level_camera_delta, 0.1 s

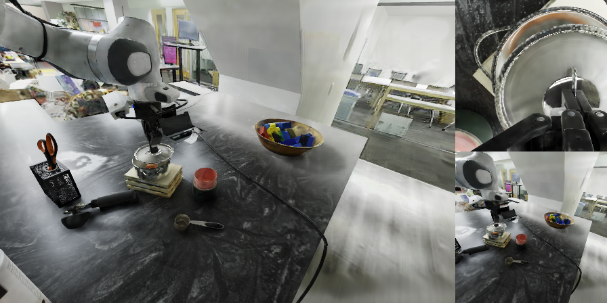R -213 332 522, -1 100 1, -57 -1 82, 3. Camera 474, 5 52 85, 100 -9 0

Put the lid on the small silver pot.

R501497497499500499497
